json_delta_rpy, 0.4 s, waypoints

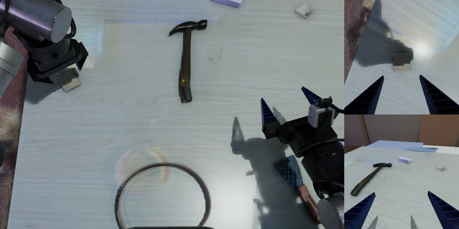R 439 -312 192, 93 27 -25, 28 -96 1, 103. L 523 214 119, 9 5 -99, 52 -85 0, 72. Camera 146 -5 902, 33 -6 -94, -1 -100 6

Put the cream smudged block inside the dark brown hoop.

{"left": {"position": {"x": 6.3, "y": 4.9, "z": -44.0}, "rotation": {"roll": 0.3, "pitch": 0.1, "yaw": -0.7}}}
